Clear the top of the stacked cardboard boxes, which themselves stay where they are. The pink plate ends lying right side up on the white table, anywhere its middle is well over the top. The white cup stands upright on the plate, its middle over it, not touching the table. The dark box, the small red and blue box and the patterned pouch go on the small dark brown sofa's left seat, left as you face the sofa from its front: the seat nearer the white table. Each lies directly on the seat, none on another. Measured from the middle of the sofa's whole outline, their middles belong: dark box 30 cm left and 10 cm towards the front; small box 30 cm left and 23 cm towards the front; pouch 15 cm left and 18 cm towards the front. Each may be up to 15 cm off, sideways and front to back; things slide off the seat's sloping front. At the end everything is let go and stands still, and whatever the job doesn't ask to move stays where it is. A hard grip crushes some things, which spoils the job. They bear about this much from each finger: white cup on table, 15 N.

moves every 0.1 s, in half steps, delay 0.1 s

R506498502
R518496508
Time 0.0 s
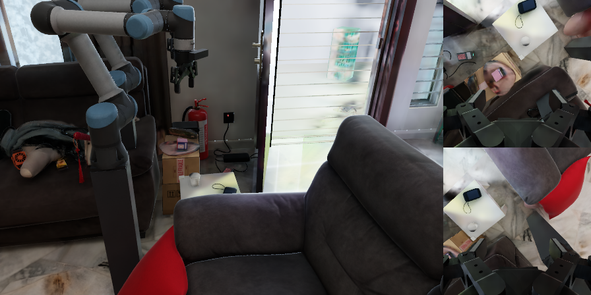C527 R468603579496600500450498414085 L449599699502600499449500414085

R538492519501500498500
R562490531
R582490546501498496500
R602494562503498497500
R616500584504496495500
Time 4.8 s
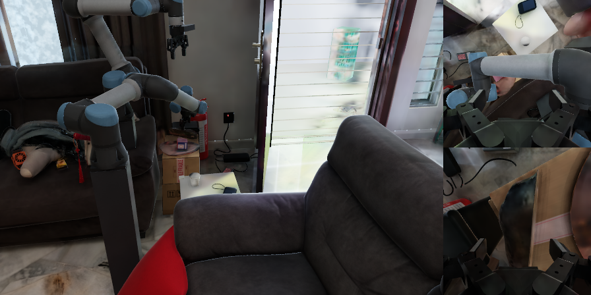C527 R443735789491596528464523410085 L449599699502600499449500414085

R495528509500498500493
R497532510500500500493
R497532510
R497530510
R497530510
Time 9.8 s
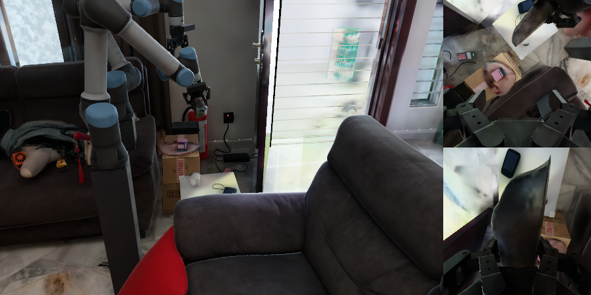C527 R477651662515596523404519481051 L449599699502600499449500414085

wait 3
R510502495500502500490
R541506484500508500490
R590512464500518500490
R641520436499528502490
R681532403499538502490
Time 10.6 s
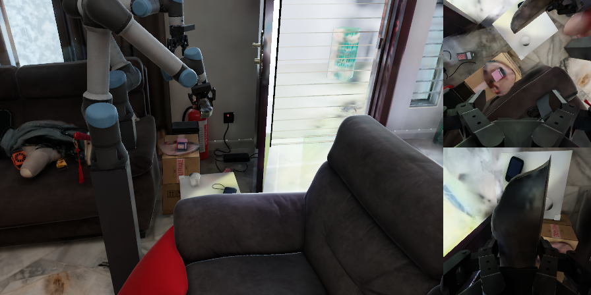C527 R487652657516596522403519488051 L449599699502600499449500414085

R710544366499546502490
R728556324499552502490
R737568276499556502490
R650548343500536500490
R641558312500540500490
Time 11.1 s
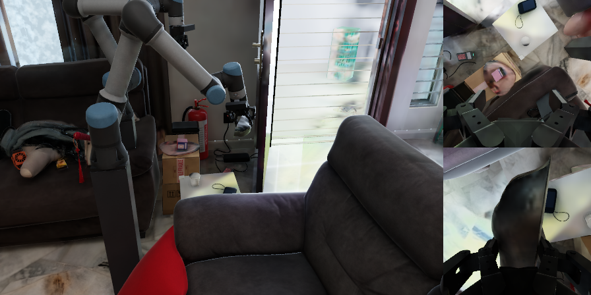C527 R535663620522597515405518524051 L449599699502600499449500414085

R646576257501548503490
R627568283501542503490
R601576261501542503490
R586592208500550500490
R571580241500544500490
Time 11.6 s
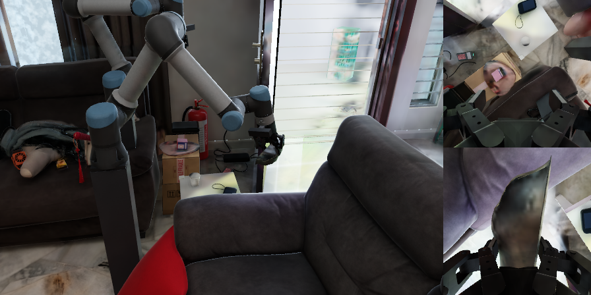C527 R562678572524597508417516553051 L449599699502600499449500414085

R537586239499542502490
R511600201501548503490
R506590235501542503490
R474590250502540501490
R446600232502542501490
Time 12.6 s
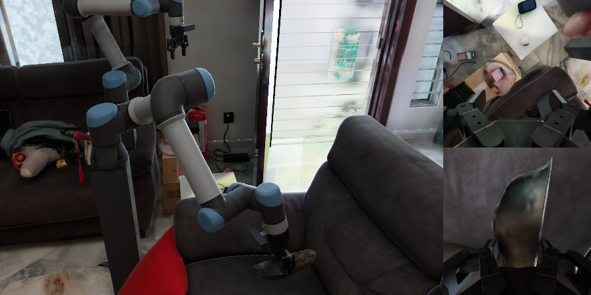C527 R554719455523597493467515593051 L449599699502600499449500414085

R422562372501524503490
R408570356502526501490
R439544417502516501490
R471522465500506500490
R492510491
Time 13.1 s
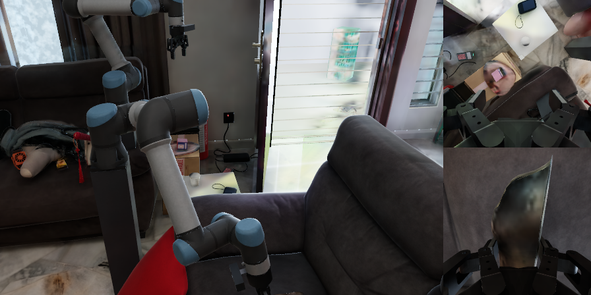C527 R538730430521597490482514597051 L449599699502600499449500414085

R500506500
R500506500
R497504501
R497504501
R499504502
hold
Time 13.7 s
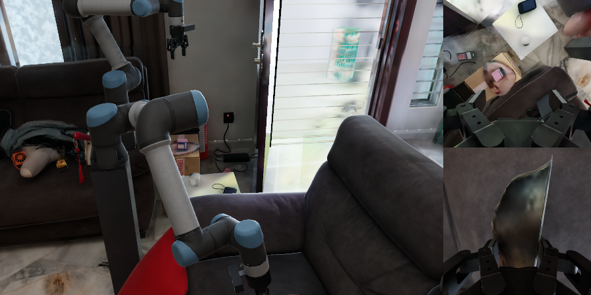C527 R538731429521597490482514597051 L449599699502600499449500414085

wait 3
R500512500
R500524500
R500522500
R500522500
R500524500500502500490
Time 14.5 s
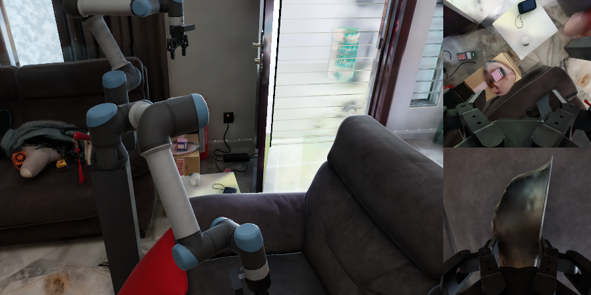C527 R538734429521597490482514597051 L449599699502600499449500414085

R501522498500502500521
R501508498500502500521
R501500498500500500521
R500500500500500500516
hold
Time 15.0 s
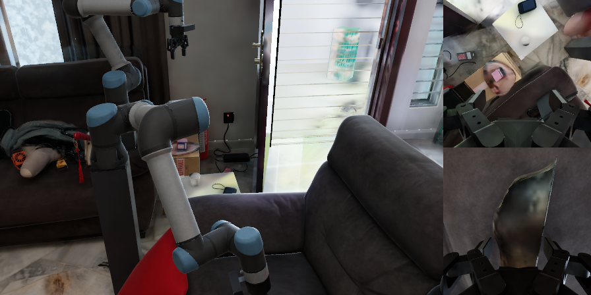C527 R538737429521597490483514598071 L449599699502600499449500414085

hold
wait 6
R499472502
R499442502
R496406520500492500500
R490390537500486500500
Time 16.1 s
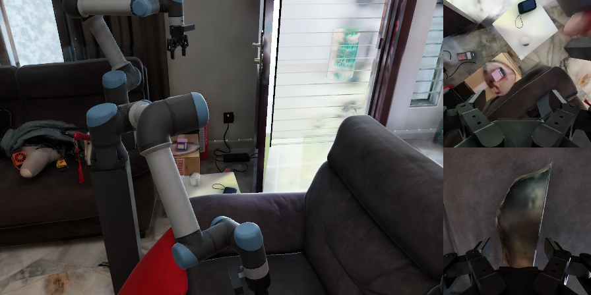C527 R538731430521597490483514598072 L449599699502600499449500414085

R483386564499476502500
R479394577497472501500
R478400587497468501500
R478400587497468501500
R478400587499468502500
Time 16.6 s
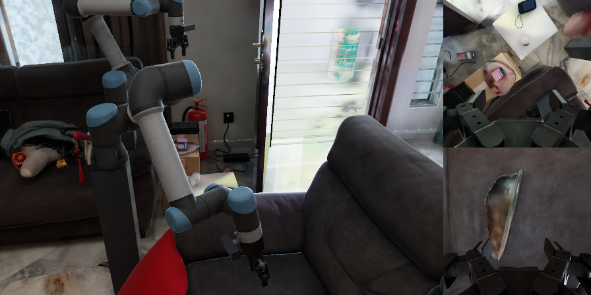C527 R533709446521598494464514592072 L449599699502600499449500414085

R476400587499468502500
R481416572497474501500
R486432556497480501500
R495462530497490501500
R500480513
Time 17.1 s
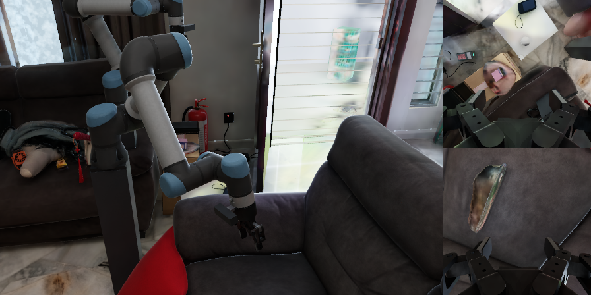C527 R528691462520598497446513583072 L449599699502600499449500414085

R504494501
R502494501
R502496501
R502494501
R502496501
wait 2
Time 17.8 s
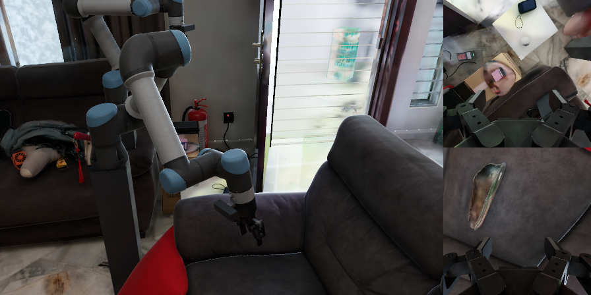C527 R528690463519598497445514582072 L449599699502600499449500414085

hold
R504500506500498500500
R521504526500492500500
R543508556500484500500
R568514589499476502500
R584520622499468502500
R599524656499460504500
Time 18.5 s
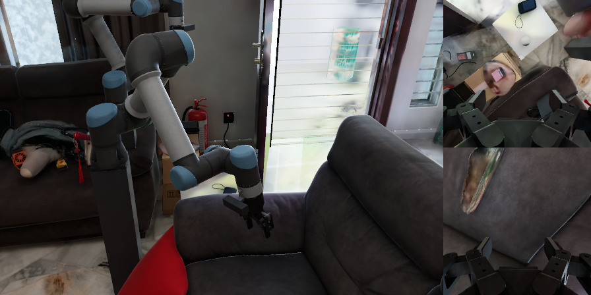C527 R537690474519598498436514576072 L449599699502600499449500414085

R604530691499452504500
R604534723498446506500
R596538754498442506500
R583540781498438506500
R566544808496432505500
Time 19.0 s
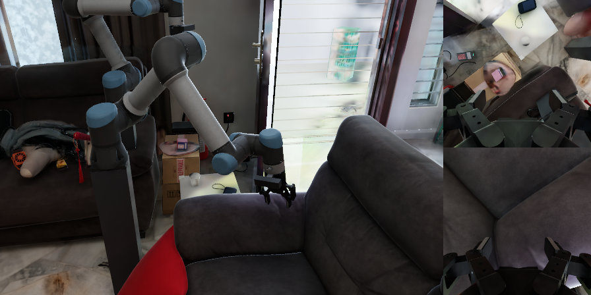C527 R560696523516599504411513544072 L449599699502600499449500414085

R534532700497456503500
R517534714496454505500
R499538754496446505500
R498534726496452505500
R475534727497452503500
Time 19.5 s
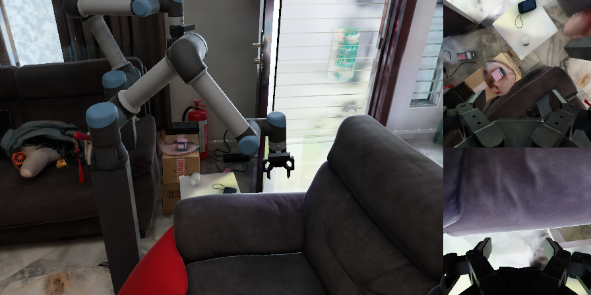C527 R567703582511599507401511502072 L449599699502600499449500414085

R448538765497444503500
R452536732497450503500
R429536725495450503500
R398540751495444503500
R407536720495450503500
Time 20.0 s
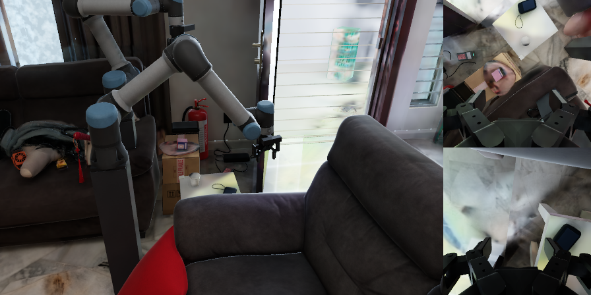C527 R556709633506600508407509464072 L449599699502600499449500414085

R389536706495452503500
R357540721495446503500
R371536691495452503500
R358536672495454503500
R331538678496448501500
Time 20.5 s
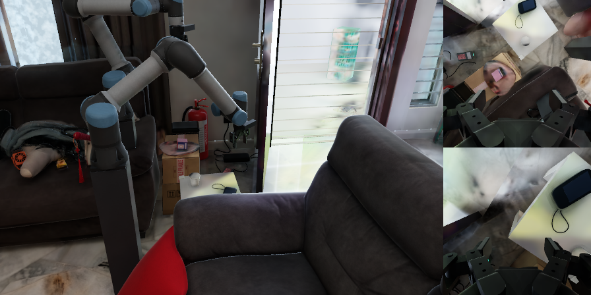C527 R528716683502600506429506430072 L449599699502600499449500414085

R349534655496456501500
R348532631496458501500
R326534633496456501500
R265544666494442500500
R278540632494448500500
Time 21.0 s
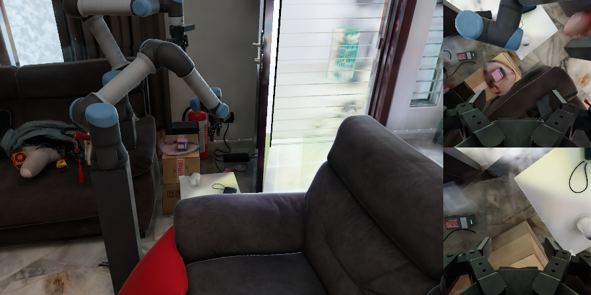C527 R489723719501600504460504408072 L449599699502600499449500414085

R298536603494454500500
R326532576496460501500
R358528555497468501500
R394522535497478501500
R435516519498488499500
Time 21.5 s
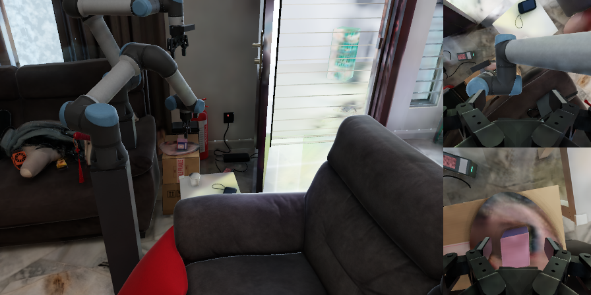C527 R448728740500600501492501400072 L449599699502600499449500414085

R470512507
R494510500
R499510497
R499508496
R499508496
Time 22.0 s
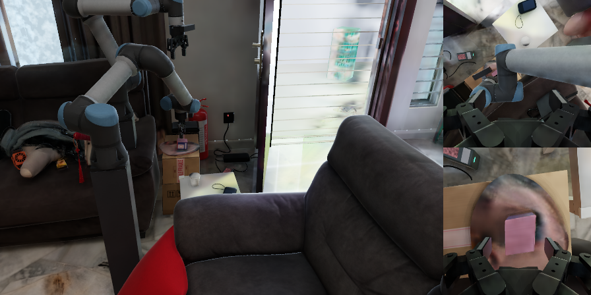C527 R442729742501600500495500400072 L449599699502600499449500414085

R501506498
R501504498
hold
hold
hold
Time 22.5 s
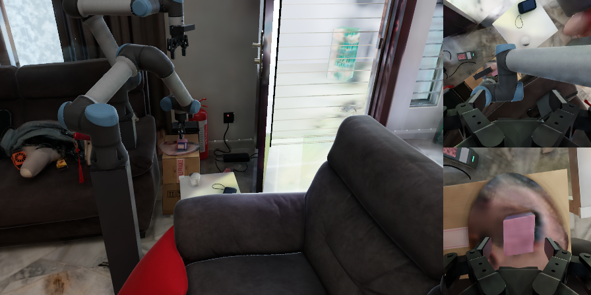C527 R442730742500600500495500400072 L449599699502600499449500414085

hold
R503512499
R503524499
R503524499
R503522499
R502526501
R502532501
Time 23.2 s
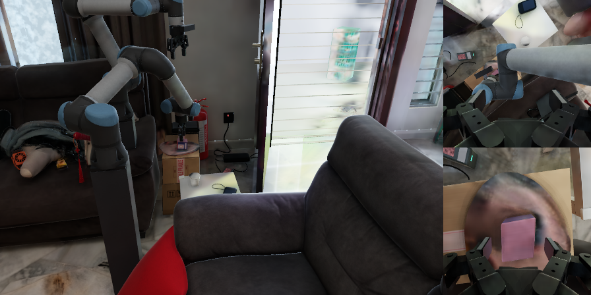C527 R443735741500600500495500400072 L449599699502600499449500414085

R500534500
R500532500
R499534502
R499528502
R500518500499500502460
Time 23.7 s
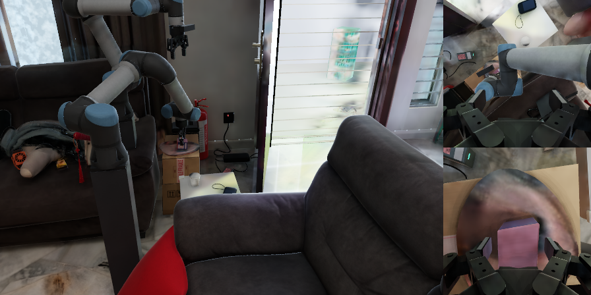C527 R443742741500600500495500400072 L449599699502600499449500414085

R500506500499500502460
R499500502499500502460
R499500502500500500460
R497502501500500500460
R498502499500500500460
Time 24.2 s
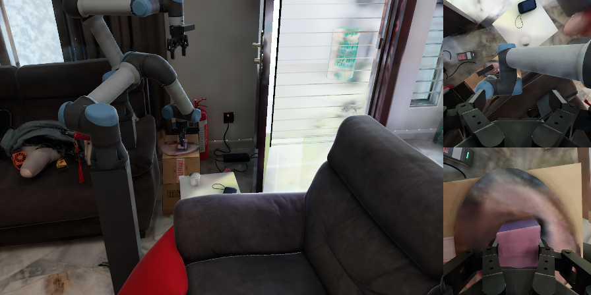C527 R443743741500600500495500400042 L449599699502600499449500414085

R498502499500500500460
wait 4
R499472497
R499444497
R508414469500504500490
R518404445500508500490
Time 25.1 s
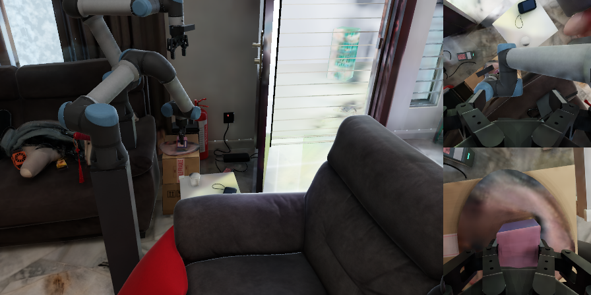C527 R443738740500600499495499400042 L449599699502600499449500414085

R528404414502512501490
R532412407503514499490
R535420398503516499490
R535420398501516498490
R535420398501516498490
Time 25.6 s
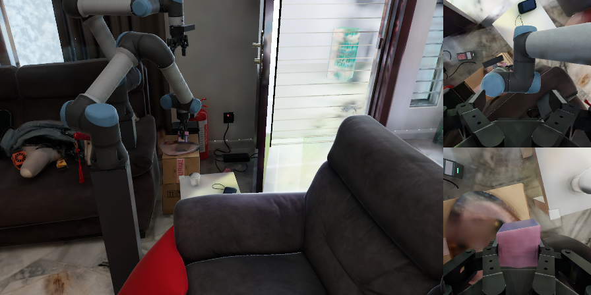C527 R448720720499600499485499401042 L449599699502600499449500414085

R535418398503514499490
R535420398503516499490
R535420398503516499490
R535422398501516498490
R536420396501514498490
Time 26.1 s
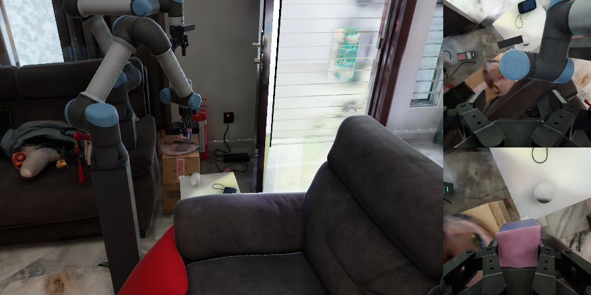C527 R455704695499600499473499404042 L449599699502600499449500414085

R536422396501514498490
R534422395503516499490
R534424395502516501490
R534422395502516501490
R534424395500514500490
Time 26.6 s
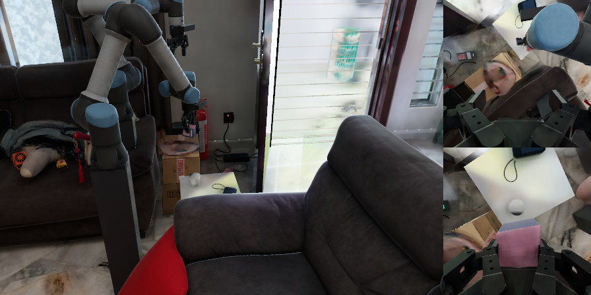C527 R462687671499600500462499408042 L449599699502600499449500414085

R532424395501514498490
R533424393501514498490
R533424393501516498490
R533424393501516498490
R533426393501516498490
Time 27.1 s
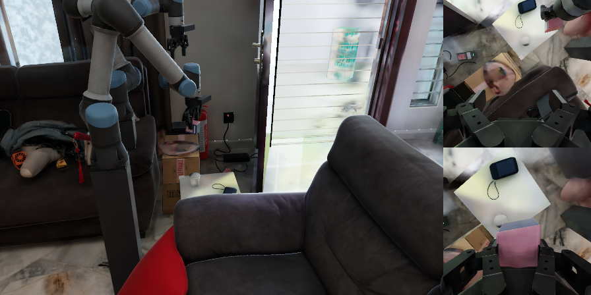C527 R470671647499600500451499413042 L449599699502600499449500414085

R533424393501514498490
R533426393500514500490
R530426394500514500490
R531428392500516500490
R525438411501514498490
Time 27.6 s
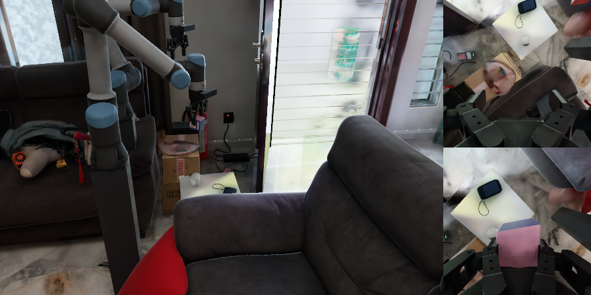C527 R477655622499600500441499419042 L449599699502600499449500414085

R521450429501510498490
R512470464
R506484483
R502494501
R502494501
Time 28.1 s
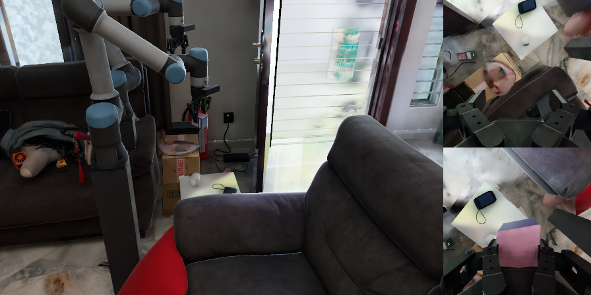C527 R480648611499600500437499423042 L449599699502600499449500414085

R502494501
R503496499
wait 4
R510500495
R537508478500506500490
R577520451500512500490
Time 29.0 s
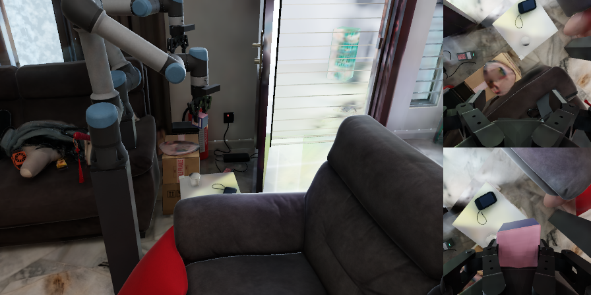C527 R481647610500600500436500423042 L449599699502600499449500414085

R618536416500520500490
R646552381500524500490
R661570342500528500490
R665592303500530500490
R654614264500534500490
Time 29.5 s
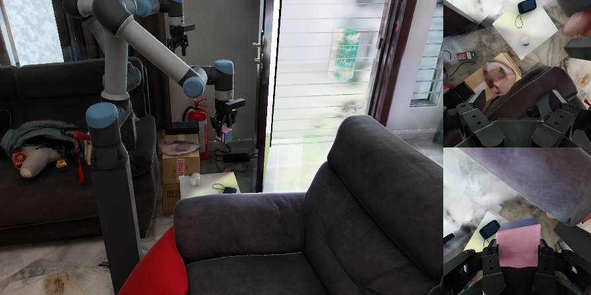C527 R511657585500600500424500435042 L449599699502600499449500414085

R592580339499522502490
R575592322499522502490
R564616283500526500490
R552606309500524500490
R524612308502524501490
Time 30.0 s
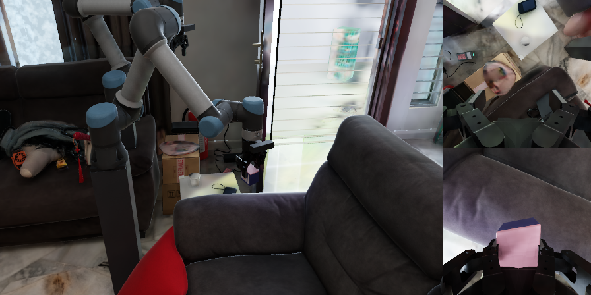C527 R534681538500600500412500453042 L449599699502600499449500414085

R505632285502524501490
R500616311500522500490
R478614327499520502490
R461622323499522502490
R437658280502526501490
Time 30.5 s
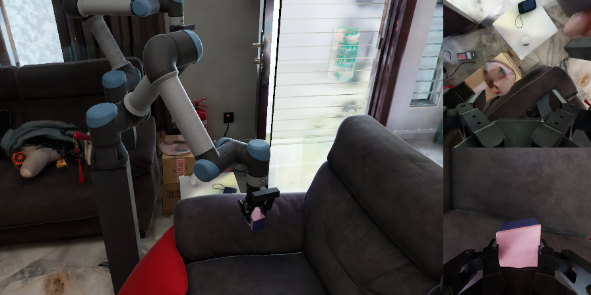C527 R534705496500600500405500469042 L449599699502600499449500414085

R430634326500522500490
R438604375500516500490
R458568428499510502490
R480532472
R493512496
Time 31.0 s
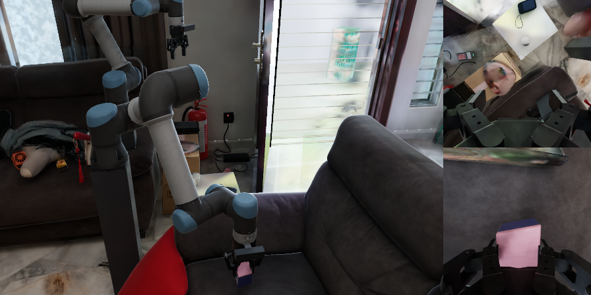C527 R522729464500600499402500482042 L449599699502600499449500414085

R497506501
R497506501
R497506501
R497504503
R497502501
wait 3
R500512500
R497524501
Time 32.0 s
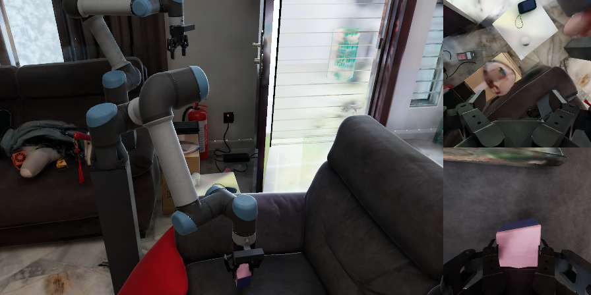C527 R522730463500600500402500482042 L449599699502600499449500414085

R500524500
R500524500
R501526498501500498490
R500520500501500498530
R500508500501500498530
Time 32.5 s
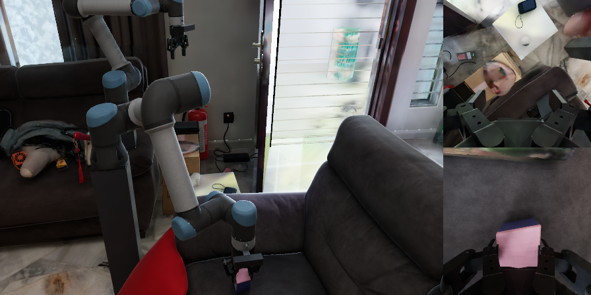C527 R521736464500600500402500482042 L449599699502600499449500414085

R500500500500502500530
R500500500500502500523
R502500501500500500509
hold
hold
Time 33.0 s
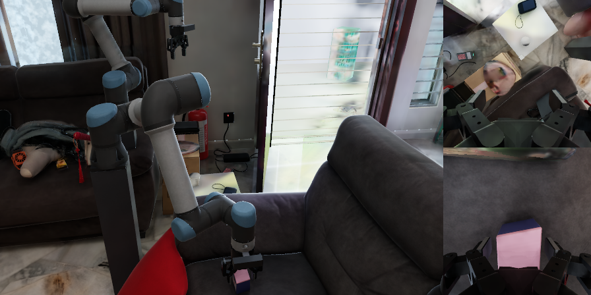C527 R521736463500600500402500483072 L449599699502600499449500414085

hold
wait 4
R500474500
R500446500
R499414523500502500500
R498400544
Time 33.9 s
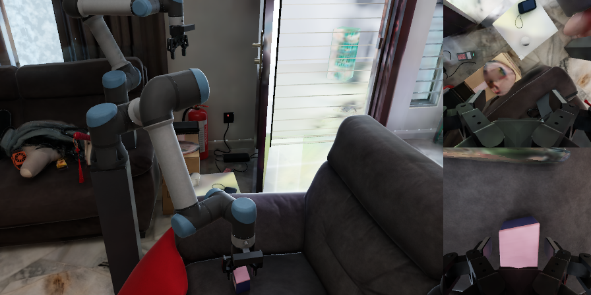C527 R521731464500600500402500483072 L449599699502600499449500414085

R498406577500504500500
R498418592500506500500
R498428604500506500505
R498426602500506500505
R498428602498506499506
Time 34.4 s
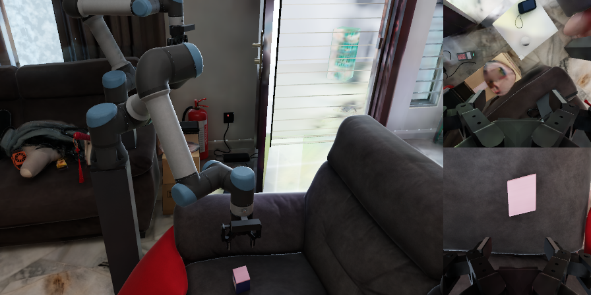C527 R520713483499600501401500486074 L449599699502600499449500414085

R498428604499506497500
R496428604499506497500
R496426604500506500500
R496428604500506500500
R498428604500506500500
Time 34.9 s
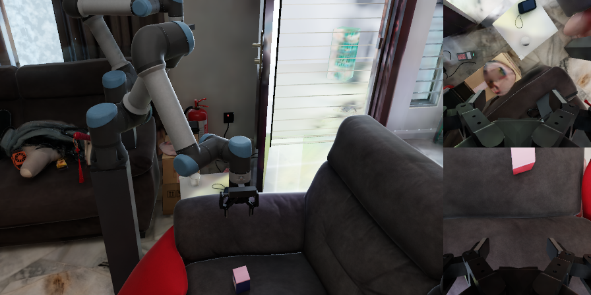C527 R519698507500600501400500491078 L449599699502600499449500414085

R496430604498506499500
R496428604498506499500
R494430603498506499505
R496428604500506500505
R496430604500506500506
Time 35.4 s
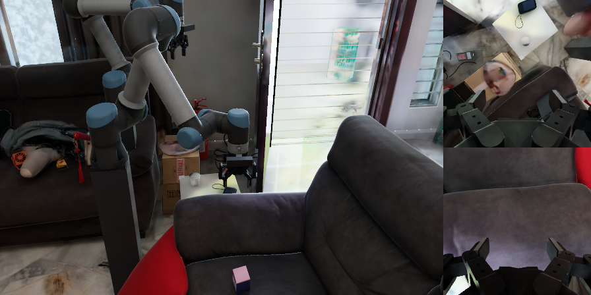C527 R519682531500600500400500496080 L449599699502600499449500414085

R494430603500506500500
R493442586
R495454568
R497476535
R498488514
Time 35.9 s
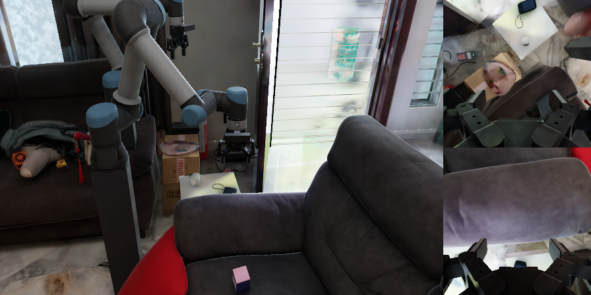C527 R518670551500600500400500499084 L449599699502600499449500414085

R500496500
R500496500
hold
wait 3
R504506506500502500500
R520526528500504500500
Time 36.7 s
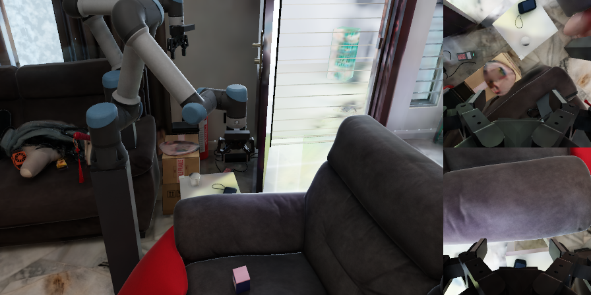C527 R518669552500600500400500499084 L449599699502600499449500414085

R542558560500506500500
R560592595500508500500
R565624629500510500500
R561652661500510500500
R545676685500512500500
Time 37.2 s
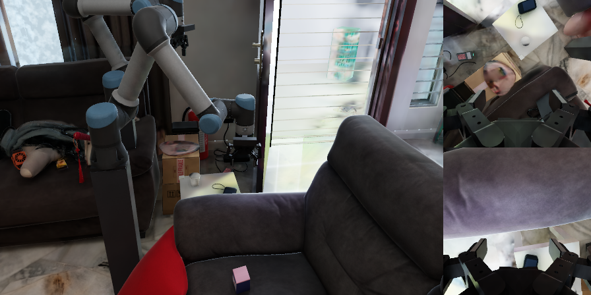C527 R529687571500600500400500505084 L449599699502600499449500414085

R520694702500512500500
R493704708499512502500
R465706705499512502500
R439698688499512502500
R422682664500512500500
